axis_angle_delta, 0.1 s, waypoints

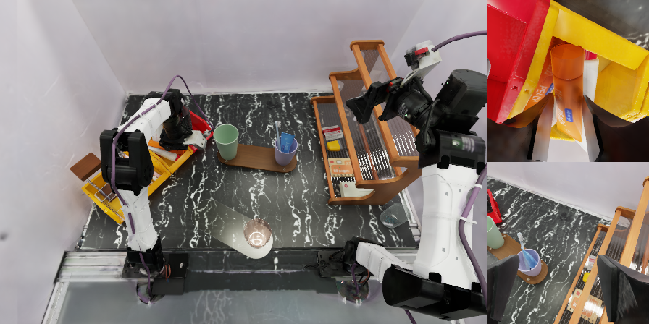R 324 -279 407, 89 42 -18, 43 -90 0, 89. L 412 299 73, 1 5 -100, -99 17 0, 27. Camera -123 11 849, 51 2 -86, 0 -100 -2

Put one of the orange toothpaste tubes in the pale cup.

right position: 0.1 0.0 0.0; rotation: -0.38 -0.27 -0.88 0.5; gripper: 9.0
left position: -0.4 -0.6 1.7; rotation: -0.59 0.13 0.80 0.2; gripper: 0.0
